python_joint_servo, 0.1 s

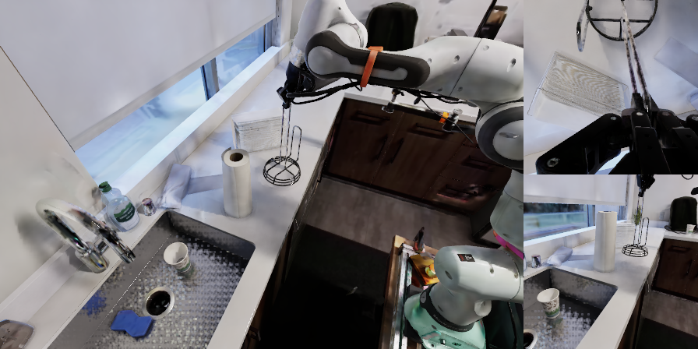R joints 108 -22 -119 -79 -22 108 10, 644 -284 368, 28 -11 -96, 36 93 0, 5. Camera 375 446 805, 31 -63 -71, -89 -45 0
arm.servo_j([1.883, -0.381, -2.074, -1.387, -0.380, 1.881, 0.176])
arm.gripper.move(0.005)

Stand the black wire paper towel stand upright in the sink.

arm.servo_j([1.845, -0.344, -2.051, -1.431, -0.352, 1.898, 0.172])
arm.gripper.move(0.000)
